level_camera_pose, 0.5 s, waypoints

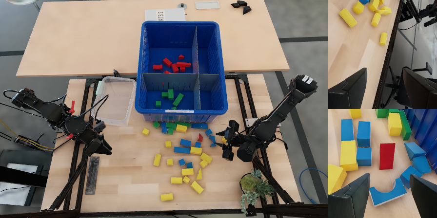R 253 937 291, -71 64 29, 30 -9 95, 41. L -238 804 202, 71 57 -41, 26 -76 -60, 40. Camera 1026, -1 90 44, 100 1 0
R563734323429564529530491595041 L440701300571557459526424440040

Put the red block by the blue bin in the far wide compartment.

R547750330429564530531491595040 L440701300571557459526424440041
